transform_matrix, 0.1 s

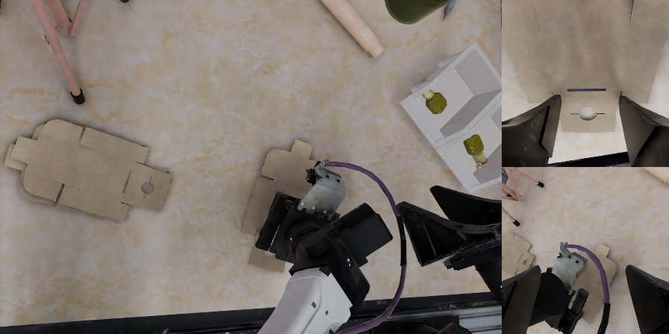R 282 -155 251, 87 37 -33, 22 -88 -43, 91. L 215 -20 23, 24 -7 -97, -34 -94 -2, 63. Camera 302 199 703, 5 -24 -97, -1 -97 24
right matrix: 0.448 0.217 0.868 0.282 -0.301 -0.877 0.374 -0.155 0.842 -0.429 -0.327 0.251; gripper: 0.091
left matrix: 0.912 -0.336 0.236 0.215 -0.329 -0.942 -0.067 -0.020 0.245 -0.016 -0.969 0.023; gripper: 0.063

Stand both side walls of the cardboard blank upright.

right matrix: 0.447 0.217 0.868 0.282 -0.301 -0.877 0.374 -0.155 0.842 -0.428 -0.327 0.251
left matrix: 0.905 -0.335 0.261 0.214 -0.325 -0.942 -0.084 -0.020 0.274 -0.009 -0.962 0.044
